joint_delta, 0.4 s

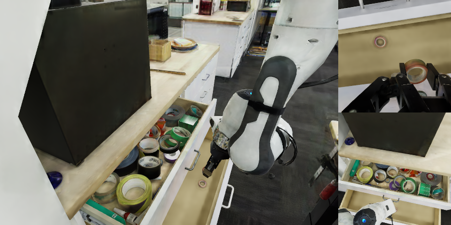R joints 0 51 6 -129 26 194 -13, 509 4 -110, 21 -1 -98, 16 99 3, 35. Camera 446 483 467, 35 -75 -57, -91 -42 0

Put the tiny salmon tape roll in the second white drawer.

R479618514590482532504465
